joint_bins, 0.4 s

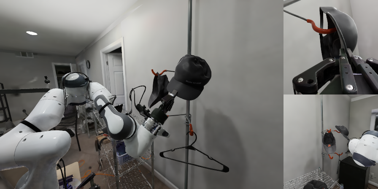R joints 65 53 -85 -146 -146 84 -8, 557 -224 369, 66 -15 73, -72 -39 57, 7. Camera 135 -519 444, 59 79 -15, 80 -60 -4

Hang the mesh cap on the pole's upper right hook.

128 131 134 133 136 135 122 1
